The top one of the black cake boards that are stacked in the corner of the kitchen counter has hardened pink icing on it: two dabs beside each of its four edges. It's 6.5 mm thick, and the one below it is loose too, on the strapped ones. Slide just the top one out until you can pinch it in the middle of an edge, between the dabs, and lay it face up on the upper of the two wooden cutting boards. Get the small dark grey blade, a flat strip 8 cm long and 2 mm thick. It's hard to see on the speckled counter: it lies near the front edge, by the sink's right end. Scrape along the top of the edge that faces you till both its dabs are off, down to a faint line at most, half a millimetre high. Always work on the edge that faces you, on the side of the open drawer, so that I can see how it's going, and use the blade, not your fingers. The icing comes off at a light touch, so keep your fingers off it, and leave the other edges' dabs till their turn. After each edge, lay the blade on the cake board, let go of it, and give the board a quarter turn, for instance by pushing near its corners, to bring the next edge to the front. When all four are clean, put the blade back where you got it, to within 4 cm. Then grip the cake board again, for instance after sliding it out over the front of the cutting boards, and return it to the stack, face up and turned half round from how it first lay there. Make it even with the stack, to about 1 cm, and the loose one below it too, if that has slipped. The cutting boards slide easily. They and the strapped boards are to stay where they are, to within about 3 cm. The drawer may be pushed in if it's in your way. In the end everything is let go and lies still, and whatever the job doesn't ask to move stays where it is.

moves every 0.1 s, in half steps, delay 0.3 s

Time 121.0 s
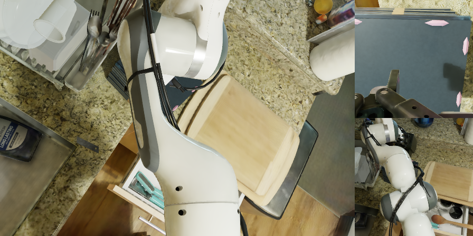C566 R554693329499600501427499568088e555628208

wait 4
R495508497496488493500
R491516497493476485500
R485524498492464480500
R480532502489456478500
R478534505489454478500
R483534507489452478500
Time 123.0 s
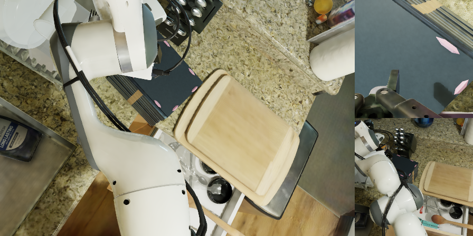C566 R548705327534594495408534518088e544637212

R504522507500492500500
R502526506501492502500
R500528506501492502500
R500524506501492502500
R500518506503492501500
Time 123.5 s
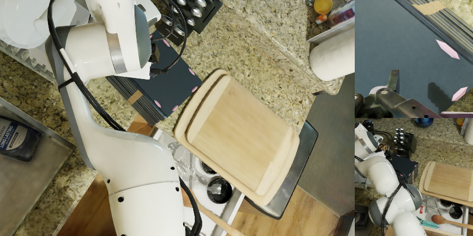C566 R548707327536593494408537514088e543638213

R500514506503494501500
R500510506503494501500
R500508506501494502500
R499508504501494502500
R499508504501494502500
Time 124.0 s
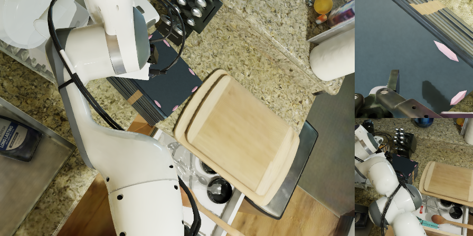C566 R548709327536593494408537513088e543638213

R501508502
hold
hold
R499496496
R499494496
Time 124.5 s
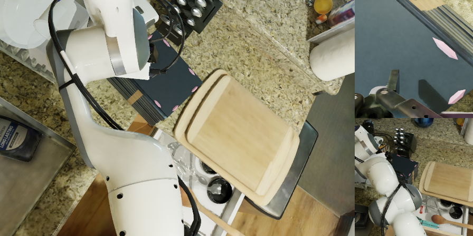C566 R548711328536593496408536511088e543638213

R499494496
R499496496
hold
hold
hold
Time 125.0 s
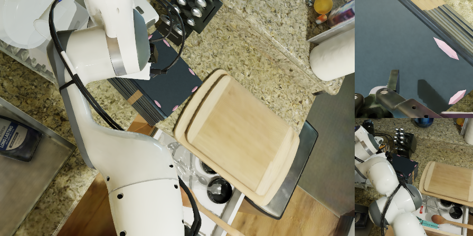C566 R548711328536593496407536511088e543638213

hold
hold
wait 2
R498500501500500500460
R498500501500500500460
R498500501500500500460
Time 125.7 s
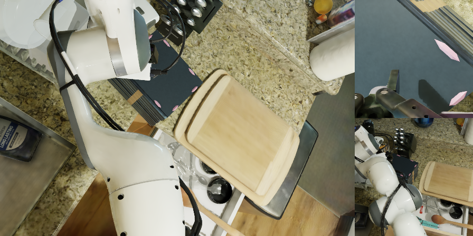C566 R548710328536593496407536511088e543638213

R498500501500500500460
R500500500500500500460
R503500501500502500469
R504500501500502500480
R504500501500502500489
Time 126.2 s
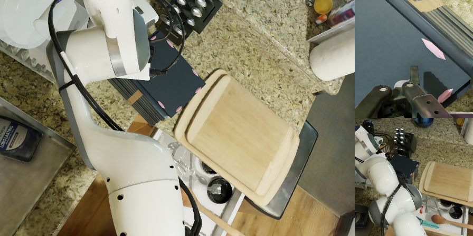C566 R548710328536593496407536510050e543637213

hold
hold
hold
hold
hold
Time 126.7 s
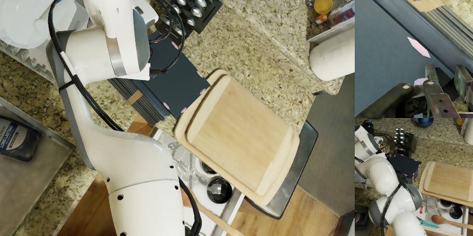C566 R548710328536593496407536510024e543637213

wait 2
R496482499
R494462500
R499452498501510504505
R503448497505520509505
R510456497507534515511
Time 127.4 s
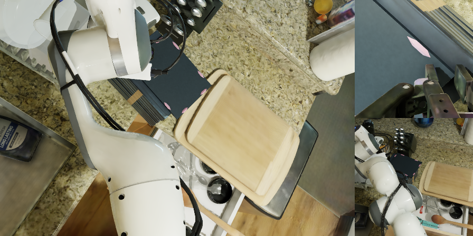C566 R548710328536593496407536511024e543637213

R517464495508542519506
R522470495508548520511
R522472495509550522506
R519472494509550522513
R517470493509550522508
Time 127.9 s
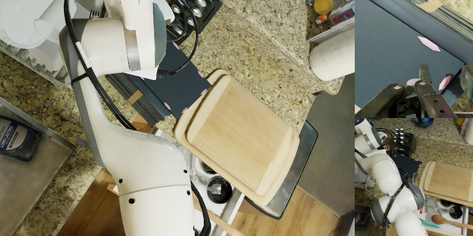C566 R551702327529596494408529527036e546637213

R516470491507550523513
R515470489507550523507
R507478487505536515505
R500488487501522510500
R492496488499510504500
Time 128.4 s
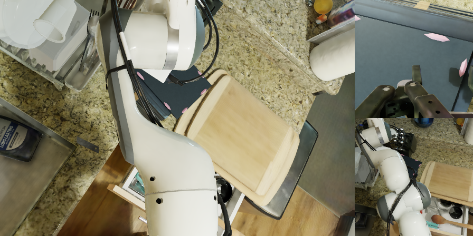C566 R556698327513599494419514557053e552635212

R486500488
R488502489
R488502489
R489500491
R491498492
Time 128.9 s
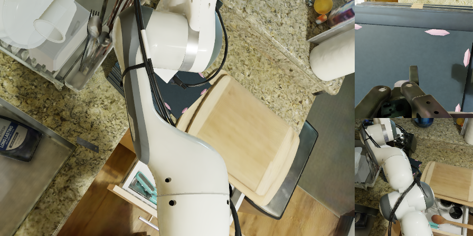C566 R558696327508600494426509566056e554633212

R494496495
hold
hold
hold
R501504504
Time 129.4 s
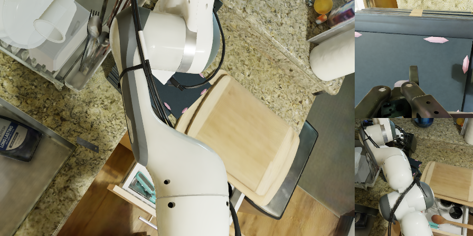C566 R557696326507600493426510567056e554632211

R501502504
R501502504
R502502506
R502502506
R502502506
R501502504
R501502504
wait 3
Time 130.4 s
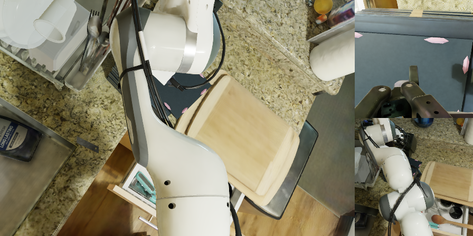C566 R557696326507600494426509567056e554632210

R528504489505498515500
R553504475511498528500
R556502470509496529500
R568496450511494536500
R563492441512492540500
R542492447510492532500
R549494443511492536500
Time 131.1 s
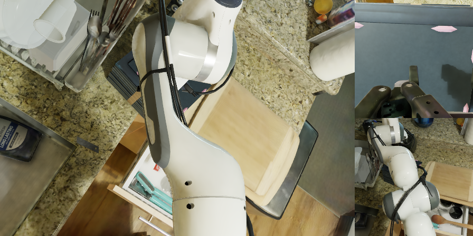C566 R564698326497600498426499567056e558628208

R552496444514490540500
R540498454512492532500
R552498450513492534500
R556496451516492537500
R540496460514492531500
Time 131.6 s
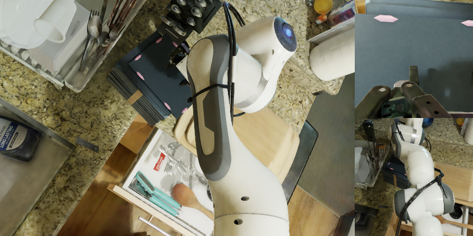C566 R575697319473596505428476565056e567620200

R552496457515492535500
R555494454514490540500
R539492458512490532500
R547494456513490536500
R550500459515490541500
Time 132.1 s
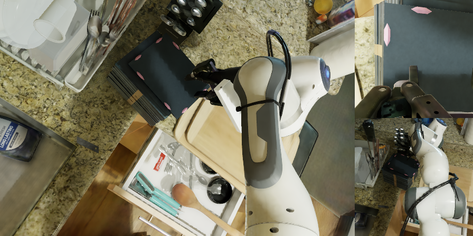C566 R587698313453588513434456561056e576617195

R540508467522490545500
R534518475529490547500
R521524485535492546500
R508526491536492543500
R496526495540492542500
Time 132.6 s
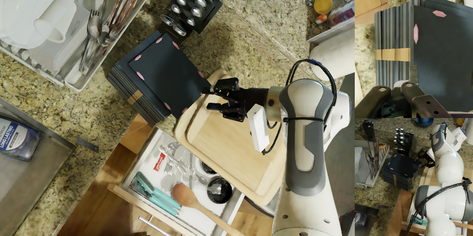C566 R599699306432570521448433553056e586619193

R492524496540492542500
R491524499542494541500
R493524498542494541500
R492524500544494541500
R489524504544494541500
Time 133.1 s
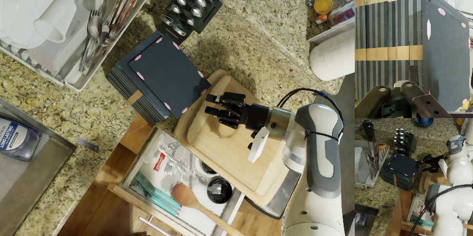C566 R600706305416543534468412534056e595626193

R481518508538496536500
R478512511532496530500
R479502513525496521500
R481492512519494513500
R485486511513494507500
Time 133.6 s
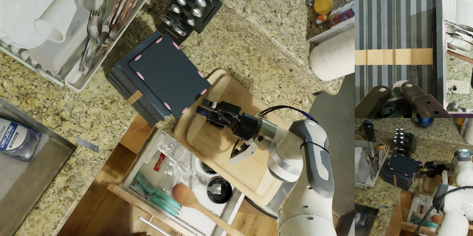C566 R598711305410517540488402515056e603634195

R487482512509496503500
R486484510507496502500
R486488510507496502500
R490490507506496500500
R494492506
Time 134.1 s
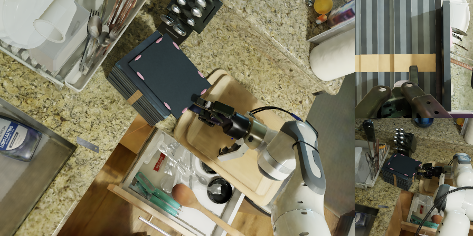C566 R594712307409508541495400507056e605637197

R495494506
R497496505
R497496505
R499496504
R499496504
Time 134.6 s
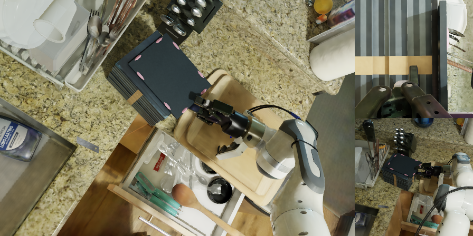C566 R592712307409507540495400506056e605637197

hold
hold
R504504499
R503504497
hold
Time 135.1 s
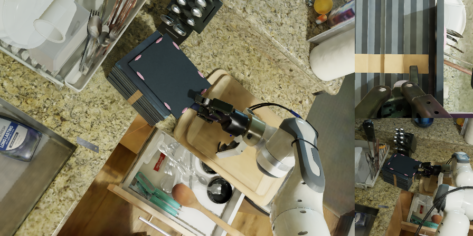C566 R592711308408507540494400505056e604637197

hold
hold
hold
hold
hold
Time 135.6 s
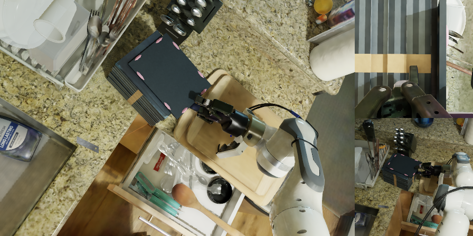C566 R592711308408507539495400505056e605638198

hold
R500498500498500501460
R500498500498500501460
R500498500498500501460
R500498500498500501460
R500498500498500501467
R500498500498500501477
R500498500498500501487
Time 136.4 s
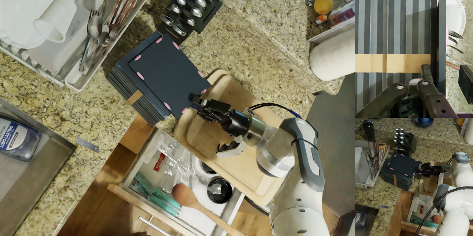C566 R592711308408507539495400504028e605638198

R500500500498500501493
R500500500498500501493
R500500500498500501493
hold
hold
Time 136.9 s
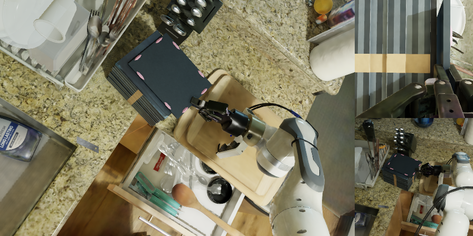C566 R592711308408506539495400505007e605638198

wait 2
R503472482500506500493
R508442464500510500493
R518436438499522498493
R526436415499532496493
R523450413499534496493
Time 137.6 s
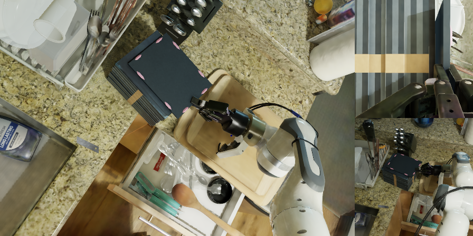C566 R593710308408506539495400505007e604637197

R523466405498540494493
R519478400498544494493
R513486408500542494493
R520490404500546492493
R526492402499550490493
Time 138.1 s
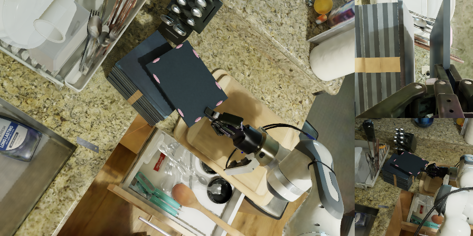C566 R600701298416507553497400508007e600623187

R519494419499540490493
R523496418498542492493
R528498420498548492493
R537504417497554490493
R542508412495558491493
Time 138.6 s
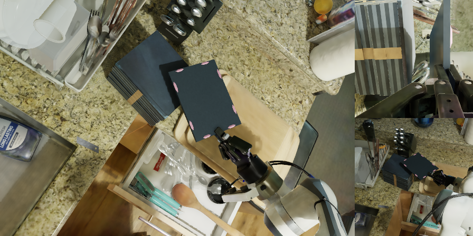C566 R607699284432508573499401511007e592611175

R539514410495558491493
R534522414495558491493
R525544419495558491493
R521564425493556492493
R512582431493554492493
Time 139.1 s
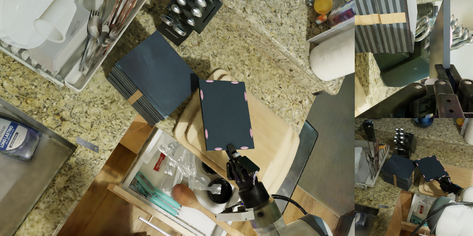C566 R617700274459510591503401513007e583604165

R506594439491550492493
R498582453491538492493
R493582463491534492493
R493578471491530492493
R492576475491528492493
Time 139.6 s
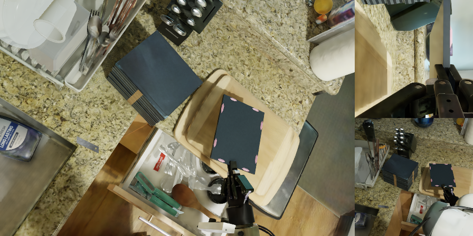C566 R624711264494511599508401512007e579601161

R489568478492522494493
R486560483492516494493
R484548488492510494493
R482540491492508496493
R481532491492504496493
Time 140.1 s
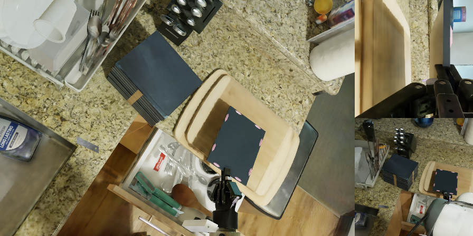C566 R626722260513514598511401512007e581603165

R479530494492502496493
R479530494492502496493
R477532494491502497493
R478534496491502497493
R478528496490500495493
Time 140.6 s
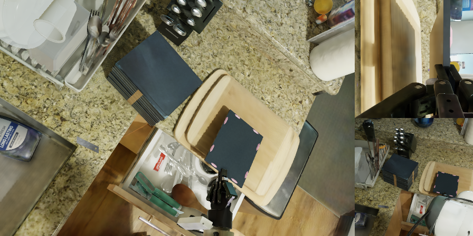C566 R627727259519516597513402514007e583604168

R480524496492498494493
R482518495492498494493
R482516495492498494493
R484514495492498494493
R482514495492496494493
